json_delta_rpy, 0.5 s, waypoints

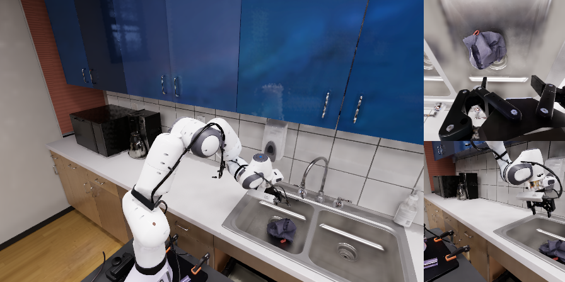R 605 -271 100, 35 -11 -93, 5 99 -10, 83. Camera -357 -499 880, 78 48 -41, 53 -85 0

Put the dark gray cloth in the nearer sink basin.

{"arm": {"position": {"x": -1.7, "y": 0.3, "z": 2.5}, "rotation": {"roll": 0.0, "pitch": 0.2, "yaw": 0.4}, "grip": 0.95}}
